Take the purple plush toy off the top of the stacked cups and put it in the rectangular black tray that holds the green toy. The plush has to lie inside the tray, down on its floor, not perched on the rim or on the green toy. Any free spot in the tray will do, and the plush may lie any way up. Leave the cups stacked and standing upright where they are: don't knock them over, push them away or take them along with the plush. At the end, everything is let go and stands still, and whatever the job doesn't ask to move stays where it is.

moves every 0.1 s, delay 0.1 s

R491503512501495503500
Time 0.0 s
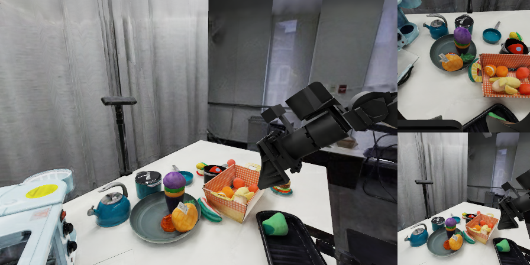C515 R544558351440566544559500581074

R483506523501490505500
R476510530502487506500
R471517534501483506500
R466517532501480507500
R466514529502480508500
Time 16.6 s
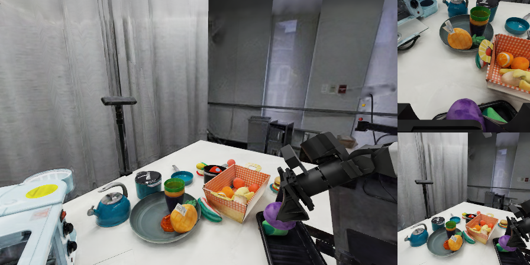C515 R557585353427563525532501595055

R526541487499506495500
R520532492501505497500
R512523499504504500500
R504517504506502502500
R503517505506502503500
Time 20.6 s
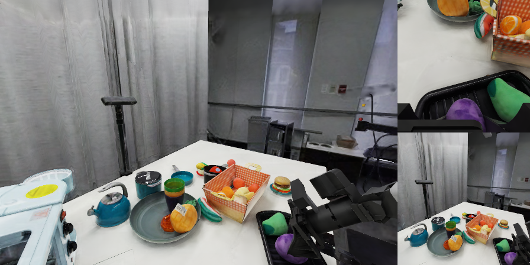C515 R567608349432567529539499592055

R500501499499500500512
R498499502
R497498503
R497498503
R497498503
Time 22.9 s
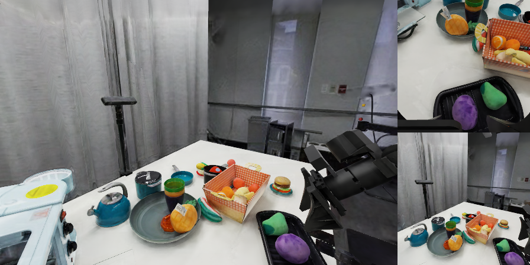C515 R571582346433568528539500592074

hold
hold
hold
hold
hold
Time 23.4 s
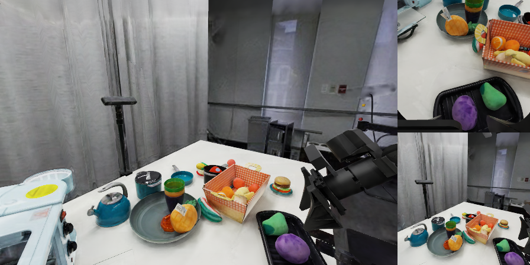C515 R571582346433568528539500592074

hold
hold
hold
hold
hold
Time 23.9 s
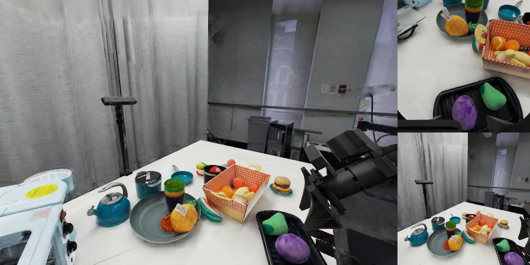C515 R571582346433568528539500592074

hold
hold
hold
hold
hold
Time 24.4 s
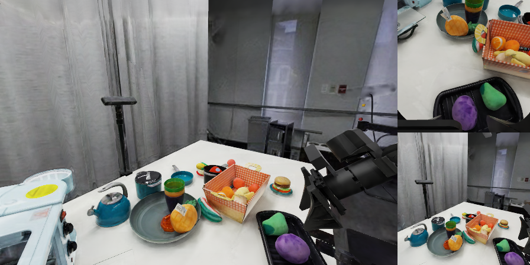C515 R571582346433568528539500592074

done
